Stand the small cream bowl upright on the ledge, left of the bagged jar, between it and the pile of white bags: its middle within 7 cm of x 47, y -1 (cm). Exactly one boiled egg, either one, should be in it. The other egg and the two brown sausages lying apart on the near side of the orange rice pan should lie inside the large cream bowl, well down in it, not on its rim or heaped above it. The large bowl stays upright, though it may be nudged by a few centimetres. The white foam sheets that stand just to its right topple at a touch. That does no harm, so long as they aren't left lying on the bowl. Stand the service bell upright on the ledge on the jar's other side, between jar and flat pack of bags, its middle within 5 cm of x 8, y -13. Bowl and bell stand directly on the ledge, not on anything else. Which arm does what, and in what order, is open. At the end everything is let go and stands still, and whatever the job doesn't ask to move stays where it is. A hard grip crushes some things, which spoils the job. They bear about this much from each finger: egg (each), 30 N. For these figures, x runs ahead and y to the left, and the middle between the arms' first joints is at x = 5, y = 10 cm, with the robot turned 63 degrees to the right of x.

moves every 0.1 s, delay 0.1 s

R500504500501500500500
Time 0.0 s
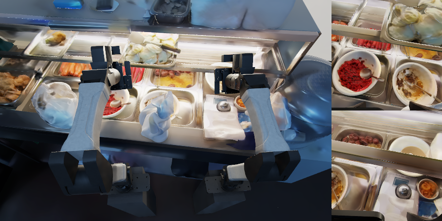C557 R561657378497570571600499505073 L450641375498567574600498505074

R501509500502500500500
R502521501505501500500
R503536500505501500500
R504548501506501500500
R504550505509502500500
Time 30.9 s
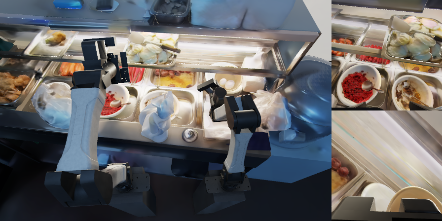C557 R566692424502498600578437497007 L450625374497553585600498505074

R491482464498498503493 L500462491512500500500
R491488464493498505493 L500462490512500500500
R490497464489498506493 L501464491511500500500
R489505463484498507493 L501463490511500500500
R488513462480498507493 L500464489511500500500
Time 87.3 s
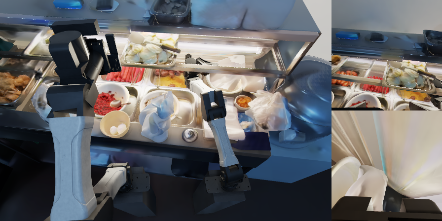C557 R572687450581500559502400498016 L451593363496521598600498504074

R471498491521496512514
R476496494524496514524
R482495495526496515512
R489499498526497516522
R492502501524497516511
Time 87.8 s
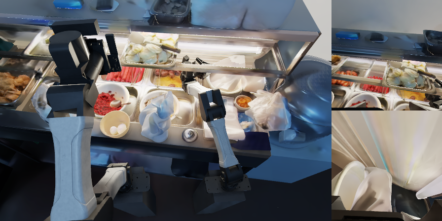C557 R567690446579499561514403481053 L451593363496521598600498504074

R493502504520497514508
R494503505517497512507
R494504506516497511507
R497505507515497510506
R497506506511497508500
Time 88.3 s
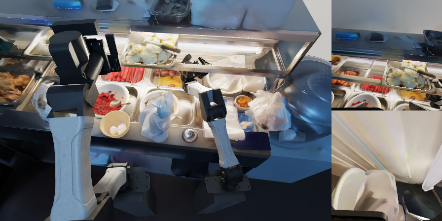C557 R567690446579499561527411463069 L451593363496521598600498504074

R498506506510497507505
R498506507509497506505
R497505506507497505500
R497504506505497504500
R497503506504497503500
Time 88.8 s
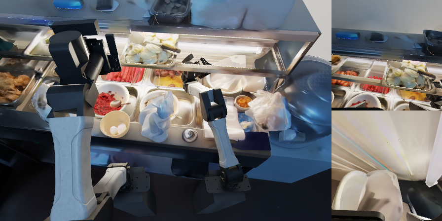C557 R568691446580499561532416456072 L451593363496521598600498504074

R496503506503496502500
R495503505502496501500
R495503505502496501500
R495501504502497501500
R495500503502498501500
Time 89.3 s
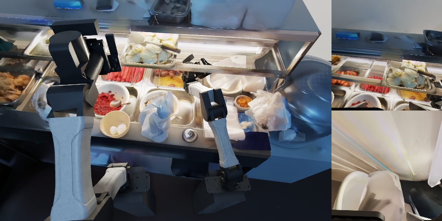C557 R568692447578499562534417455072 L451593363496521598600498504074

R496500502
R496499501
R497499501
R497499501
R498499500
R497500503499498499500
R496501505498497498500
R492502510494492496500
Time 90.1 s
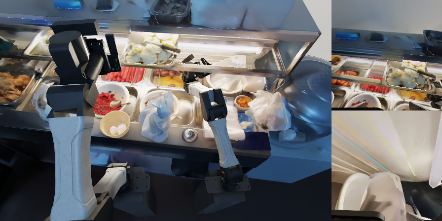C557 R567692448578499563535418455072 L451593363496521598600498504074

R488504514490489494500
R488508515484487491500
R489513514478487489500
R495517510475490488500
R501518505474493487500
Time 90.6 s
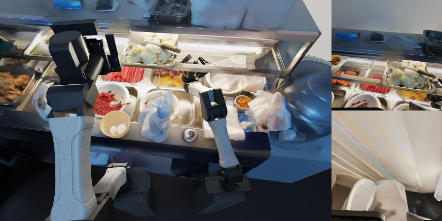C557 R565693452569501572536413466072 L451593363496521598600498504074

R508515500477497489500
R511514497481501491500
R515511493485504493500
R518509491489507495500
R520506489493509497500
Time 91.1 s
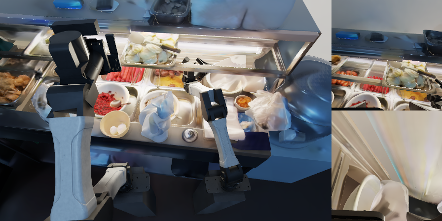C557 R565697453567507574530406482072 L451593363496521598600498504074

R520504488496510498500
R519503486499512500500
R519502485502513501500
R519501485504513502500
R520499485506514503500
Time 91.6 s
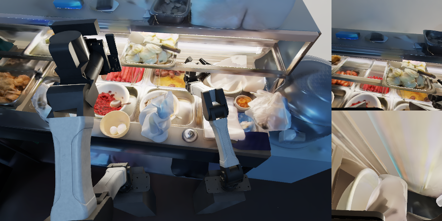C557 R569697451572507569529407479072 L451593363496521598600498504074

R522498484508515503500
R525496483510516504500
R527495483510516503500
R528496483509516503500
R528496483507516502500
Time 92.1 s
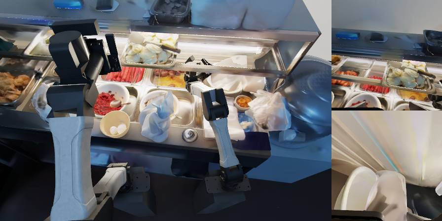C557 R571696449576505564532411468073 L451593363496521598600498504074

R528497483506515502500
R528497483506515502500
R526497484505514501500
R525497484504514501500
R525498485503513501500
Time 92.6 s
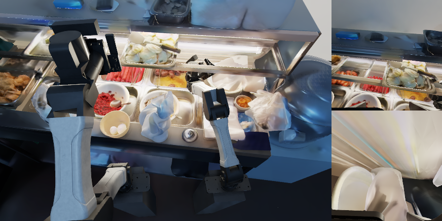C557 R574695447580502560534415458073 L451593363496521598600498504074

R524499486501512500500
R523499486500512500500
R522499487499511499500
R521499487499511499500
R520499487499510499500
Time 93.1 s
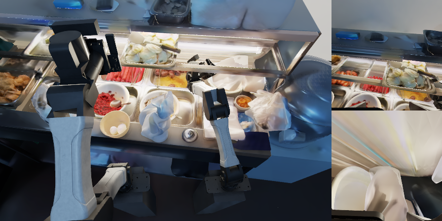C557 R575695447581502558534417455073 L451593363496521598600498504074

R520499488499510499500
R518499489499509499500
R514500491498508499500
R508500494498505499500
R502500497
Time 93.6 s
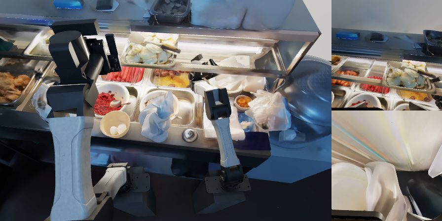C557 R580694444586501551530418452073 L451593363496521598600498504074

R498503499
R495503503498498499500
R491503505498496500500
R490503506499495500500
R491504505499496500500
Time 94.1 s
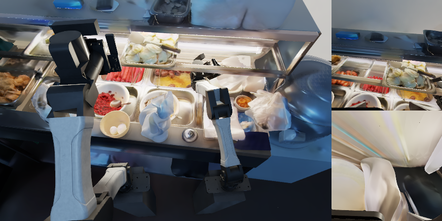C557 R583694442588501547527417451073 L451593363496521598600498504074

R491503505499496500500
R494503505499496500500
R494503504499497500500
R495503504
R495503503
R497502502
R499502502
R500502501
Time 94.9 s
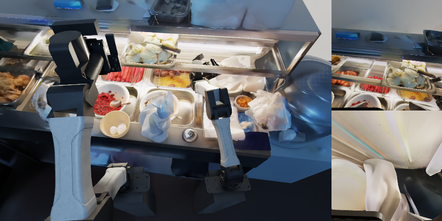C557 R581694443587501549528416453073 L451593363496521598600498504074

hold
hold
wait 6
R501502500500500500496
R501502501
R501503501500499501495
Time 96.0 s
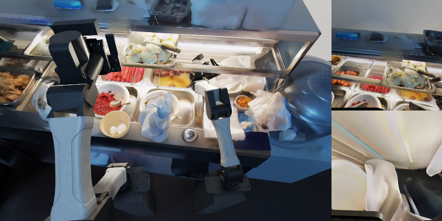C557 R581694443587501549528416453070 L451593363496521598600498504074

R501504502500498501493
R500503502500498501495
R500504502500498501491
R500503501499499501491
R501503500499499501495
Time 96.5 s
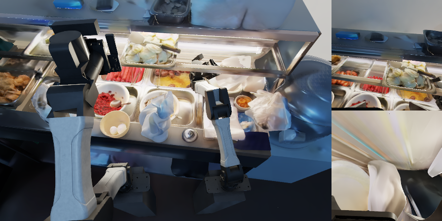C557 R581695444586502551529417453058 L451593363496521598600498504074

R501503500499499501491
R501502500500500501495
R500502500500500500495
R500502500500499500495
R500502500500500500505
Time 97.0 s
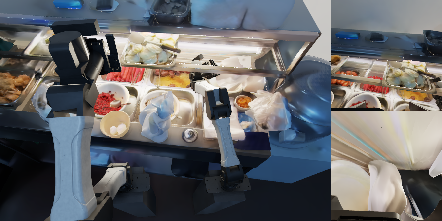C557 R581695444586502551529417453056 L451593363496521598600498504074

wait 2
R500500499497500499490
R499499499495499498490
R498496498490499494490
R497493496485500491490
R496489493479501487490
R495486491476502485490
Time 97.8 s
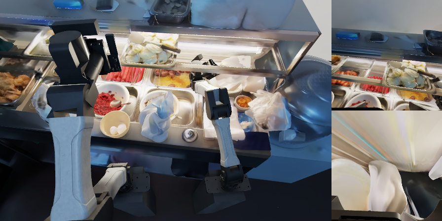C557 R581695444586502552527413459055 L451593363496521598600498504074

R492484489475503485490
R491483487476504484490
R490482485477506485490
R490482483480507486490
R488483483484508489490
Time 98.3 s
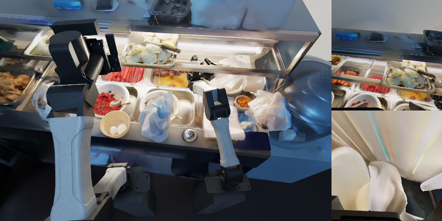C557 R578691443585502553511402485055 L451593363496521598600498504074

R488484484488507491490
R489485485491507493490
R491486487494506494490
R492486487496506495490
R492487488497506496490
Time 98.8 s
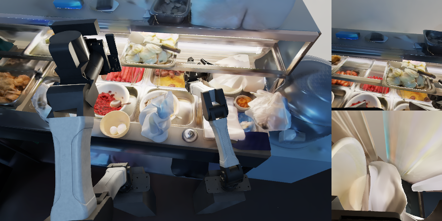C557 R574688440586500550501400499055 L451593363496521598600498504074

R494489489498505497490
R494490490498505497490
R494490490499505497490
R495491490500504498490
R496492491500504499490
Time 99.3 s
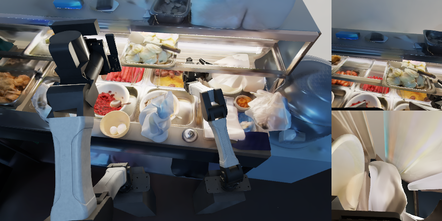C557 R572686439587499549498400502055 L451593363496521598600498504074

R497494492500504499490
R498494492500504499490
R498494492500504499490
R498494492500504499490
R498495493501503499490
R499496495
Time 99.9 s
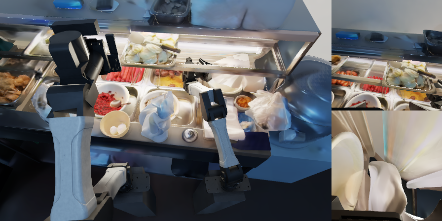C557 R571686438588499547497400503054 L451593363496521598600498504074

R499498497
hold
hold
hold
hold
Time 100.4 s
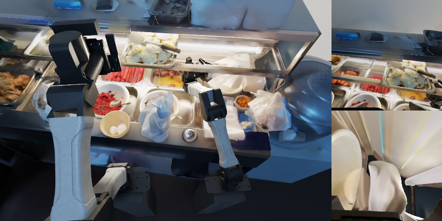C557 R571685437589498546497400501054 L451593363496521598600498504074

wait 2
R500495498502499501490
R499490496504498501490
R497488491505496502490
R495481488507494502490
R492471485509491503490
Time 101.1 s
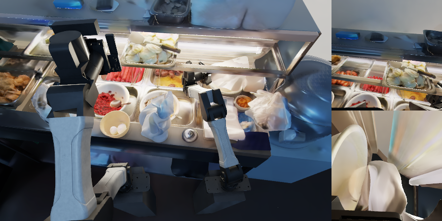C557 R571690434589499546495400507054 L451593363496521598600498504074

R491461485513489504490
R489456484516486505490
R489456484517484505490
R487461483516481505490
R486466483515479504490
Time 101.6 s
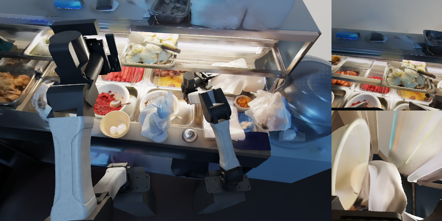C557 R569688425582499557494400507054 L451593363496521598600498504074

R484469481514477504490
R483469481514475504490
R481467478513473505490
R480466477513471505490
R479467474512470506490
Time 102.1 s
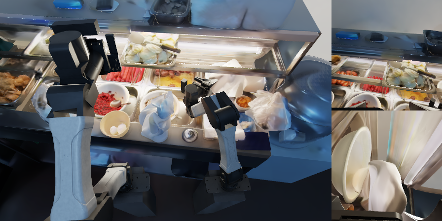C557 R565687412565500576493400506054 L451593363496521598600498504074

R478469472511469506490
R478472470510470506490
R477473469509471507490
R480474477509476507490
R480474476509478507490
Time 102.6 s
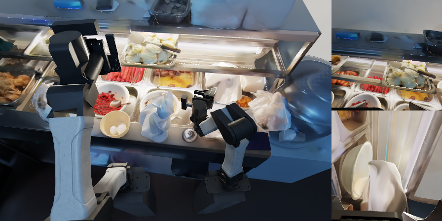C557 R560684396537502593493400505054 L451593363496521598600498504074

R480475473508479507490
R481478470507480507490
R480478468506481507490
R479481467505482506490
R479487467502484505490
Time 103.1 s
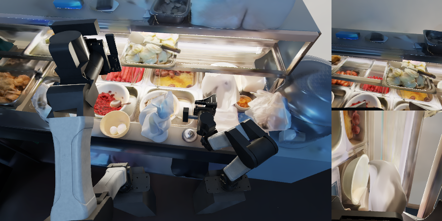C557 R556678383515499599496400499054 L451593363496521598600498504074

R479491466500485504490
R479494465499486503490
R482497469498489502490
R484499469497491501490
R486500467496493500490
